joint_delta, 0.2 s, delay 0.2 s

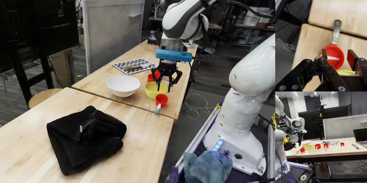R joints -10 -27 3 -165 15 129 42, 297 0 104, -13 21 -97, 87 50 -1, 43. Camera 35 587 469, 48 -70 -53, -79 -61 8

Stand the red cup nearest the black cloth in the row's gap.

R518490523458555551575499
